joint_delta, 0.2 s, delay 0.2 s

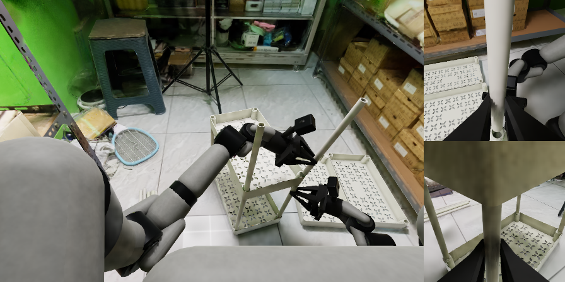R joints 22 38 4 -85 29 -32 -70, 421 -210 225, 47 88 -8, 88 -47 0, 14. L joints -9 6 -38 -104 -9 20 -71, 420 -211 390, -26 -90 -35, -96 28 -2, 13. Torso joints 99. Base. Camera 64 62 827, 70 -1 -72, 0 -100 1

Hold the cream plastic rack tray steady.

R500500500500500500500486 L505506506513500479500487 B500500500
